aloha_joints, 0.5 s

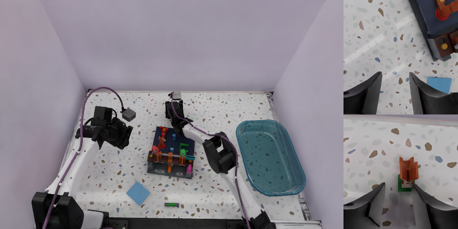R joints 34 150 116 9 25 12, 600 20 33, 91 10 -40, 11 -99 -1, 41. L joints -7 82 71 -47 14 22, 329 237 178, 48 -31 -82, -54 -84 0, 44. Camera -94 14 996, 56 1 -83, 1 -100 -1
[-0.119, 1.422, 1.232, -0.817, 0.248, 0.380, 0.52, 0.591, 2.624, 2.021, 0.160, 0.437, 0.202, 0.48]

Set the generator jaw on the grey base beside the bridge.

[-0.119, 1.422, 1.232, -0.817, 0.251, 0.380, 0.53, 0.576, 2.628, 2.025, 0.142, 0.419, 0.182, 0.49]
